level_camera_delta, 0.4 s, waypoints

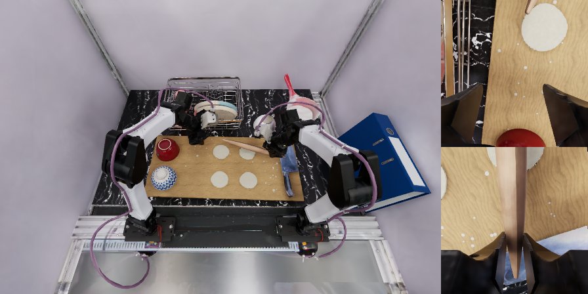R 220 774 423, -42 89 18, 34 -3 94, 21. L -94 742 502, 60 79 15, 12 9 -99, 77. Camera 854, -1 86 51, 100 1 0

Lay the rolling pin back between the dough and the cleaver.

R497495466500529503487 L420487481490498522501
